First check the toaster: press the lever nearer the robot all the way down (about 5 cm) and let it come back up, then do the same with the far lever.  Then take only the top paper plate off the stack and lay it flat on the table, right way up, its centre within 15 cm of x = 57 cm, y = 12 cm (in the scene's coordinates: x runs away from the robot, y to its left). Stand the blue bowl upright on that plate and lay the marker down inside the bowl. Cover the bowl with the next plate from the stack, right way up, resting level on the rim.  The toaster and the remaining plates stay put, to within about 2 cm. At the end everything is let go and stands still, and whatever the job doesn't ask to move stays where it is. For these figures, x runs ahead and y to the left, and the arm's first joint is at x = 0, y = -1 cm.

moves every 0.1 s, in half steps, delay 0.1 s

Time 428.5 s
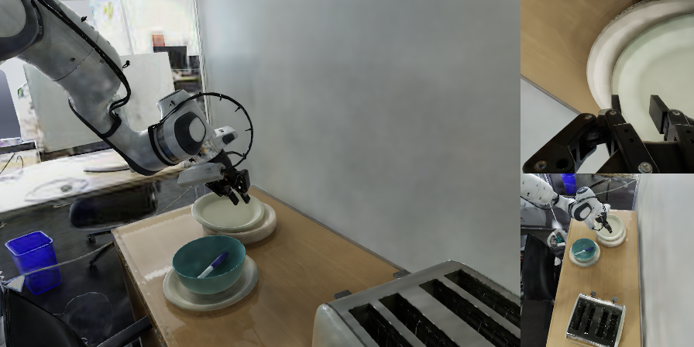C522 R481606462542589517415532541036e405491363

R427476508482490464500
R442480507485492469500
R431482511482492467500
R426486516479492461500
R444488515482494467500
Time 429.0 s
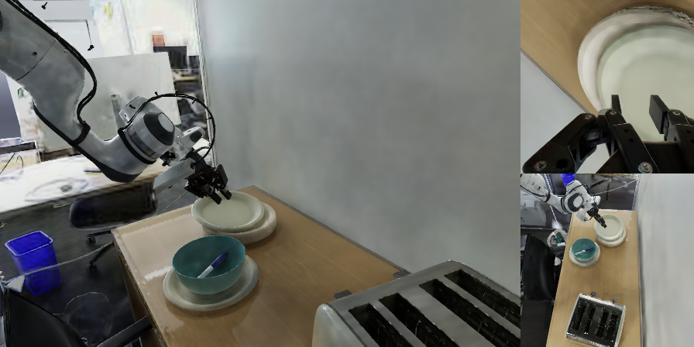C522 R468603463558580511421553532036e387490367

R436498524482492464500
R433506532480492461500
R445506533482492464500
R437510544483490461500
R434512555484490459500
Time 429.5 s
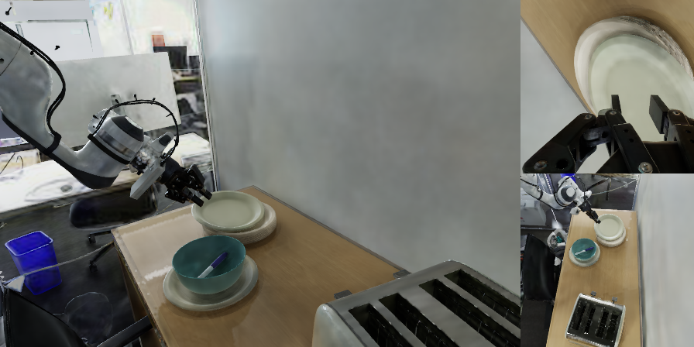C522 R454605464571570506430568522036e373494369

R441510555485490460500
R434514562486488458500
R433514564485488456500
R448510559489490463500
R471518555492492468500
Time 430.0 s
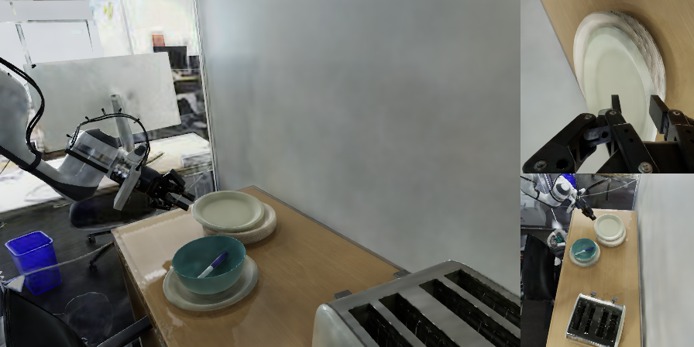C522 R442608468583556503444582510036e363504371

R494524551494492473500
R516524546497494479500
R525524541500494484500
R525520537500496488500
R515512535501496490500
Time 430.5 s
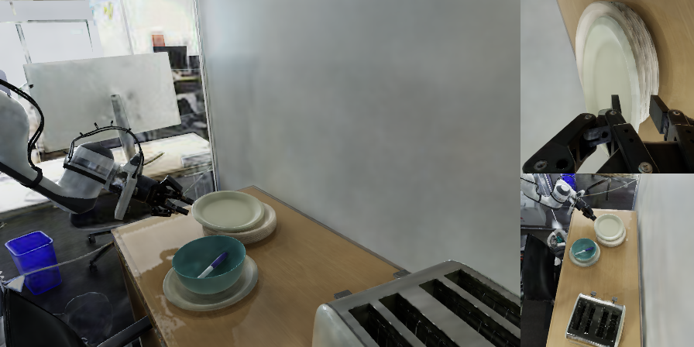C522 R444614470587549502451587506036e362513373

R508508535502496492500
R502508533502494492500
R501510531501494493500
R503512530502494495500
R504514532502496495500
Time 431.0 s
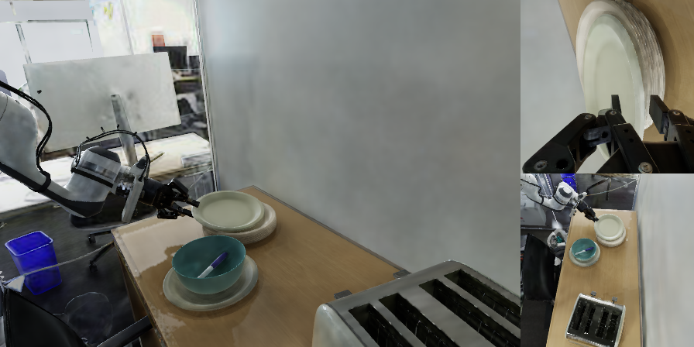C522 R447615471588548502452587506036e364516374

R502512533502494495500
R498510533502494495500
R492508532502494495500
R488504532502494495500
R488504532502494495500
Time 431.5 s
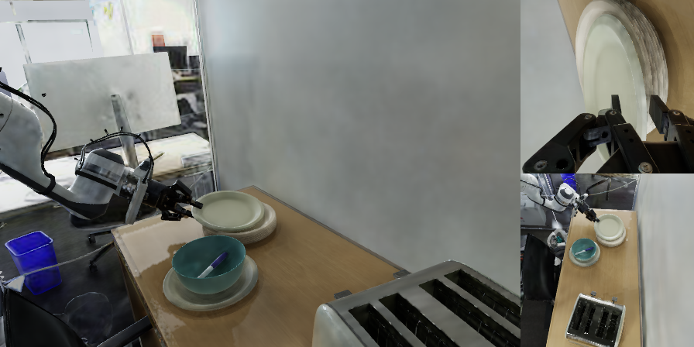C522 R449616471588548502452588507036e365518374

R488502532502494495500
R489502526503496496500
R491500521
R494496515
R497494506
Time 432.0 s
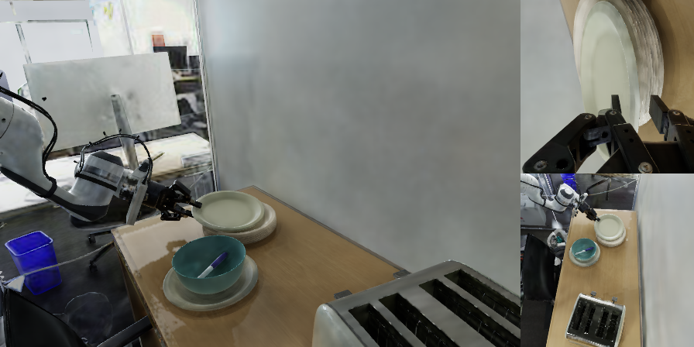C522 R448617475589546505454588506036e365520375

R498496501
hold
R500500496
R497502495
R498502496
R498500496
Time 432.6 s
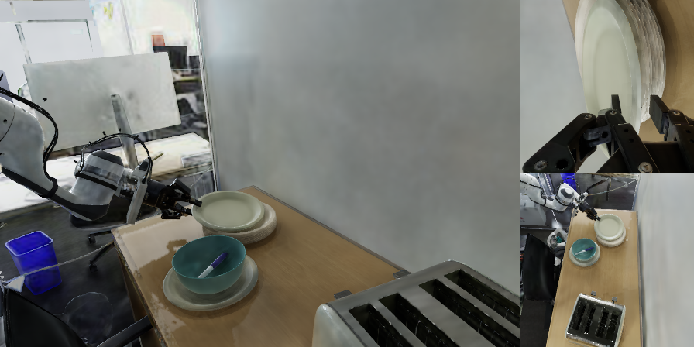C522 R448617475589546504454588507036e365521375

hold
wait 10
R500500496
hold
R499500498500500500464
R499500498500500500464
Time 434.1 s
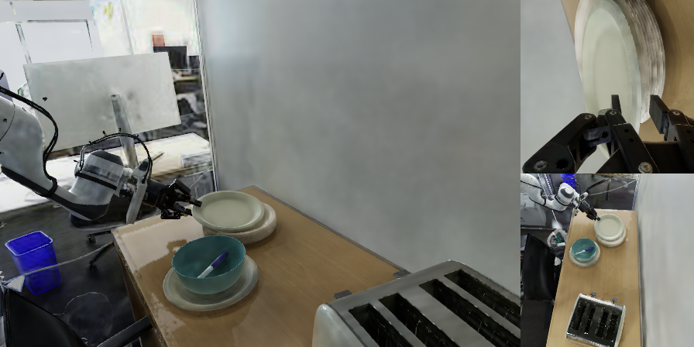C522 R448617475589546504454588507033e366521375

R498500501500498500467
R498500501500498500477
R498500501500498500486
R498502501500500500492
R498502501500500500492
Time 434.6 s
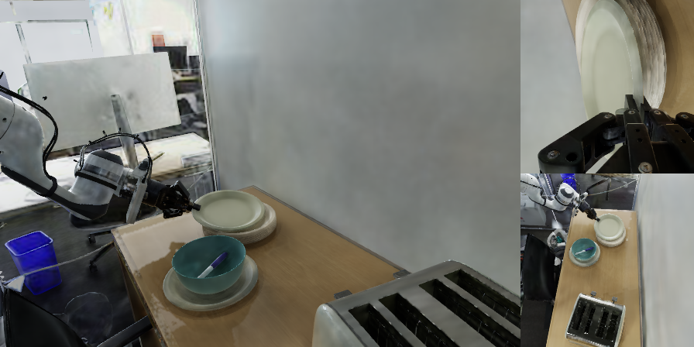C522 R448616475589546504454588506008e365520375

R498502501500500500492
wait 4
R494478501498500496492
R492452502496502493492
R490416494492504486492
R491382487489506481492
R494396455489504481492
R496424427490504485492
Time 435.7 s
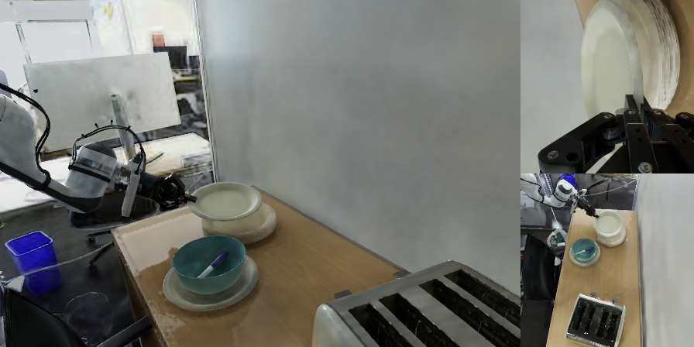C522 R445607475591541502459591506008e362517374

R500454400489504488492
R505474385492504490492
R505484381495504491492
R504488383499502494492
R505488413
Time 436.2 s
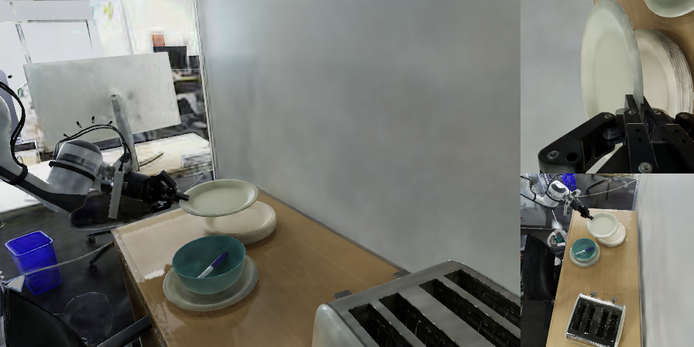C522 R444602459594534498466594501008e354506369

R504488416502500499492
R504486416502500499492
R507486409501500497492
R508484427
R507484425
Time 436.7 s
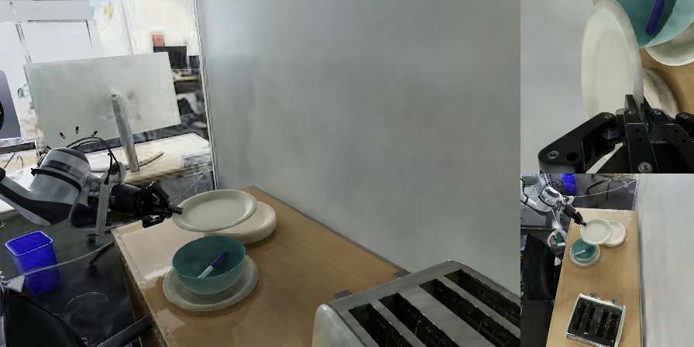C522 R443603441595531496469595500008e347499364

R505484422
R506486416503500501492
R505486413
R503486423
R503486435
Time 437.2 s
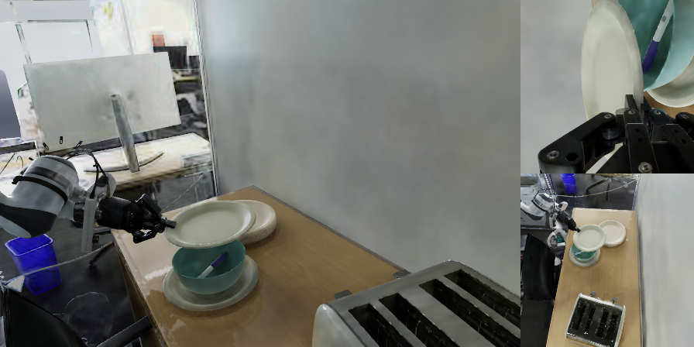C522 R442604425595531496469595498007e343493360

R504484450
R509482470
R509480479
R513480486506500499492
R512480489506500499492
